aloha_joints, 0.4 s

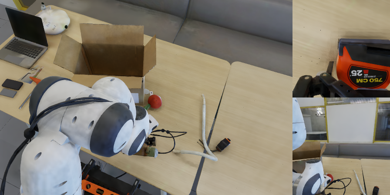R joints -1 25 -3 -152 -3 176 -20, 396 -34 18, -2 -3 -100, -32 95 -3, 84. Camera 85 -210 1043, 48 23 -85, 42 -91 0
[-0.019, 0.435, -0.058, -2.651, -0.047, 3.078, -0.353, 1.00]

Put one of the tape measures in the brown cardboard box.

[-0.026, 0.424, -0.055, -2.668, -0.048, 3.084, -0.354, 1.00]
